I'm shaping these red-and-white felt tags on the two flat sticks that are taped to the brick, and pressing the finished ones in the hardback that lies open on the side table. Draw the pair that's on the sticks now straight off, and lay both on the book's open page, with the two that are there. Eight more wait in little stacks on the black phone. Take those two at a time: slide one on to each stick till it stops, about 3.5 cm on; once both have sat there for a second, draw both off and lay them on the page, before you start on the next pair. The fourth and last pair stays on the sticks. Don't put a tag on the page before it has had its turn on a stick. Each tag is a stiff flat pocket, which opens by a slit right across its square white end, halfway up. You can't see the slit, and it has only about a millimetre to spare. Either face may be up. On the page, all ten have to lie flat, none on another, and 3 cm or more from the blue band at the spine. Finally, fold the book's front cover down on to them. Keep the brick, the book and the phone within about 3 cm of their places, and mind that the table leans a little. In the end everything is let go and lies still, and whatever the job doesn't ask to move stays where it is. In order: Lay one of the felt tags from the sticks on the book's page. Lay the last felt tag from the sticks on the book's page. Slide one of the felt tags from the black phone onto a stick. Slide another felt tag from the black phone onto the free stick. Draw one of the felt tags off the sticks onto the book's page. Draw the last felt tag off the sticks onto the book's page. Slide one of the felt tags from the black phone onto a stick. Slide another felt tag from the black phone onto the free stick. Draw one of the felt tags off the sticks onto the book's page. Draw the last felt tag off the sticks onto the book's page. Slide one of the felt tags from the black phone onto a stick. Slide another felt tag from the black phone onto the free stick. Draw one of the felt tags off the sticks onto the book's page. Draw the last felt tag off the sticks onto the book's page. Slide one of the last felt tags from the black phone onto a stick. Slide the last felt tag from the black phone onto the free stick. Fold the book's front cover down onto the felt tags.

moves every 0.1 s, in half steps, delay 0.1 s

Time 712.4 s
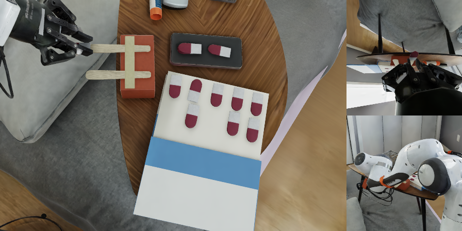C574 R464648325562578504495499600024e404557211

R510500499
R519500500
R519500500
R522500503
R519500503
R522500503
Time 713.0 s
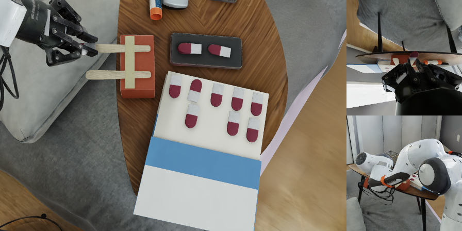C574 R467648325562578504495499600024e405558211

R515500503
R515500503
R517500504
R519500503
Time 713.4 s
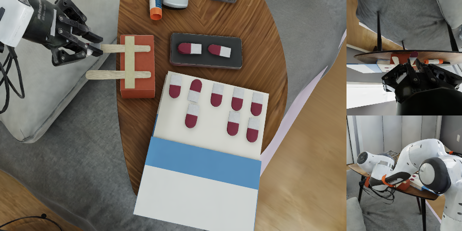C574 R469648325563578504496498600024e407558211

R518500502
R512500503
R509500501
R509500501
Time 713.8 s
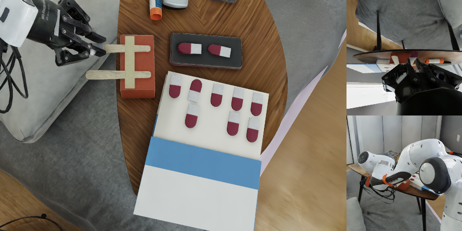C574 R471648325563578504496498600024e407559211

R509500501
R509500501
R509500501
R509500501
R509500501
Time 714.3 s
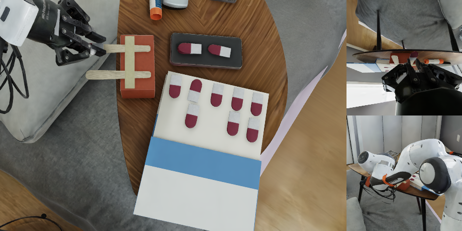C574 R471648325562578504495499600024e407559211

R509500501
R509500501
R509500501
R509500501
R509500501
R509500501501500503516
R509500501501500503516
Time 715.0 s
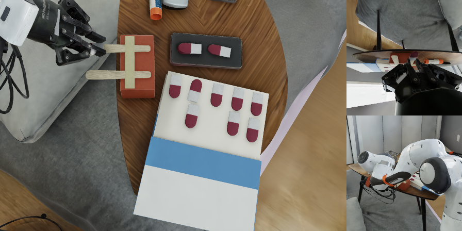C574 R471648326562578504495499600024e408559211

R509500501501500503516
R506500502501498503508
R496498502
R492496502
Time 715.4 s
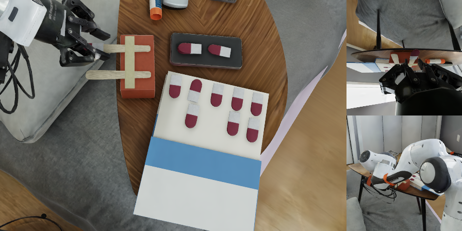C574 R473648325562579504495500600040e409559212

R490496501
R491496499
R492496497
R494496494
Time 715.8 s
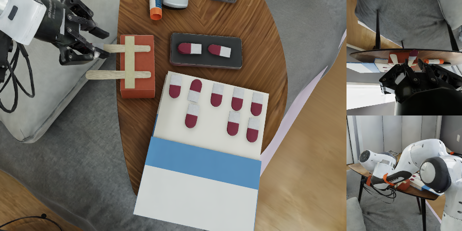C574 R472648326561579505494499600040e409560212

R497498493
R498480492
R498460492
R518446495
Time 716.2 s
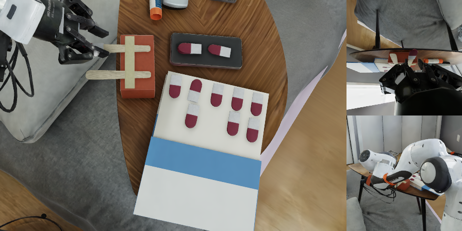C574 R472647326561579505494499600040e409559211

R539438499
R566456505
R583480509499500502500
R591502511
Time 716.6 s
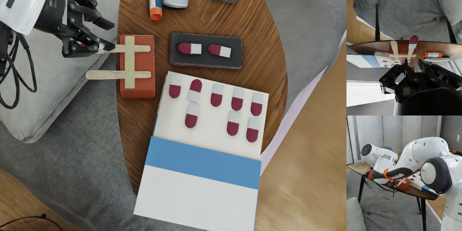C574 R478639326563578506493498600040e408558210

R595516519
R602520526499498504500
R603520532
R604520535499496502500
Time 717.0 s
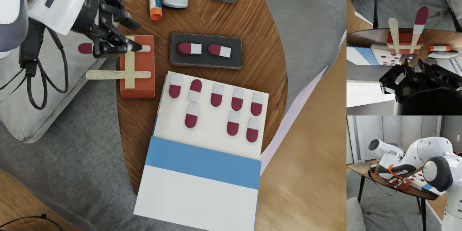C574 R491638325562578505493499600040e414562211

R602520538
R601518540500496500500
R602520538e572574535
R600520537500496500500e567576537
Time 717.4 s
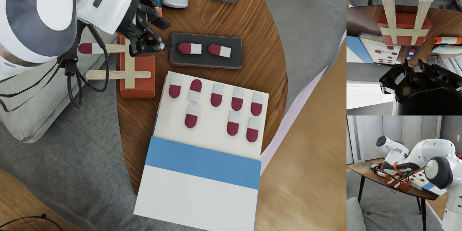C574 R505640327561579507491499600040e422568213

R594522535
R567520529
R549530527
R534534525
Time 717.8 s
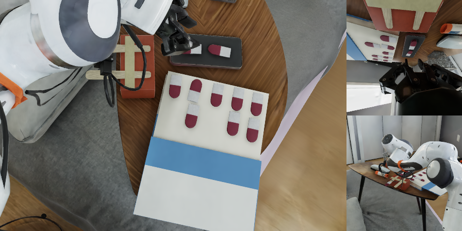C574 R517642329560579509489497599040e430575215

R528536523
R525534521
R520532518
R516528515
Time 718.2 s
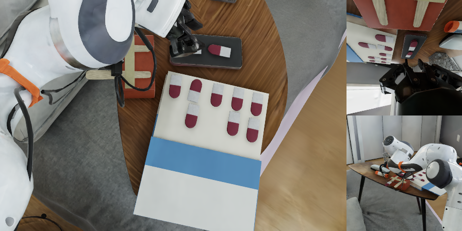C574 R521647331559580508489497599040e432579217

R512524515
R509522515
R509522515
R509520515
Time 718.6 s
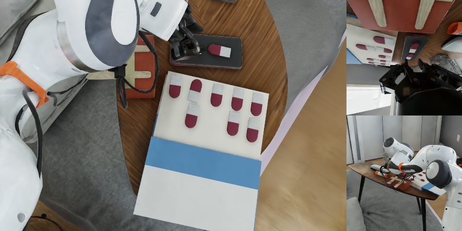C574 R521650331559580508489498599040e433581217

R509516515
R509512515502500494500
R508508517502500494500
R507506514502502494500
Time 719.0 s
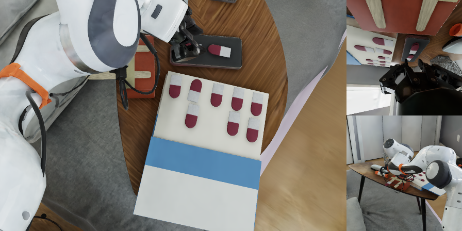C574 R521651331559580508488499599040e434581218

R507506514
R506506513
R506506513
R504504512
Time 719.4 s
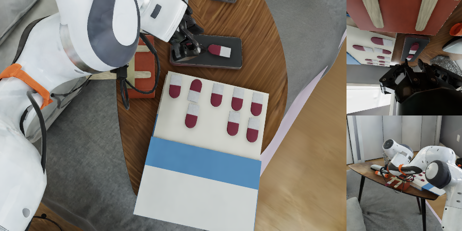C574 R521652331561579508489499599040e434582218

R505502508
R505498503
R503498499
R502498497
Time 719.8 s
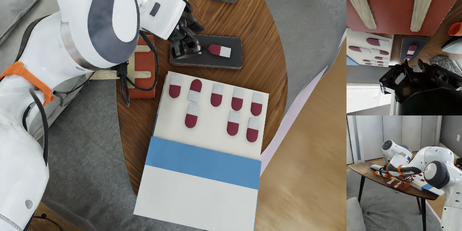C574 R522652333561579508489498599040e434583220

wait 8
R498512496497508501500
R497520493497514501500
R497526493497518501500
R498520496497516501500
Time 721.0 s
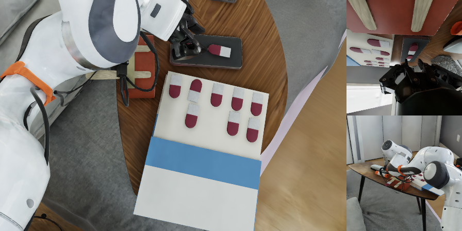C574 R522654332561579506492499600040e434583220

R500516500498514499500
R503514499498516499500
R506514499498516499500
R506512499498514499500
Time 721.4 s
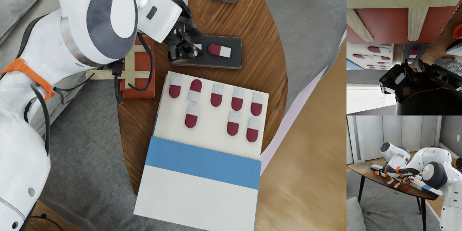C574 R521657331561579501499499600040e434584222

R504510501498510499500
R504510501500506500500
R504506501
R506502502
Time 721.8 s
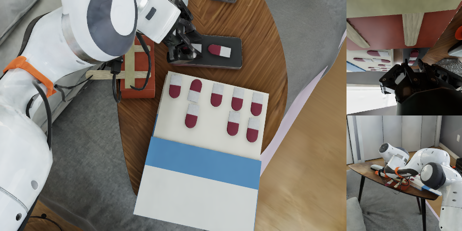C574 R521659331561579499502500600040e434585223

R506500502
R505498503
R503500502
R503500502
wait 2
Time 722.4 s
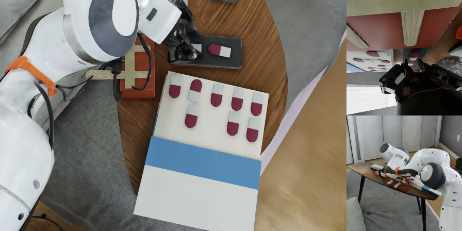C574 R522659331561579499502499600040e434586224

hold
hold
hold
hold
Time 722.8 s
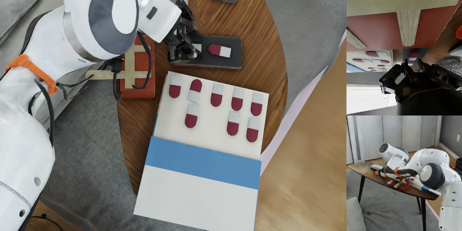C574 R522659332561579498503499600040e434586224

hold
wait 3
R500498500498500499460
R500500500498500499460
R500500500500500500464
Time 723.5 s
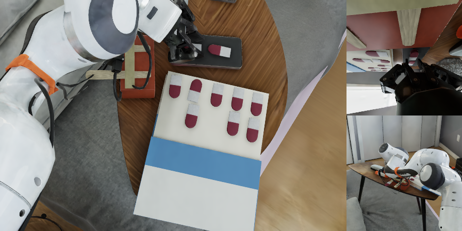C574 R522659331561579498503500600031e434586224

R500500500500500500474
R500500500500500500476
R500500500500500500476
R500500500500500500476
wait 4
R500484500
R500468500
R501438498
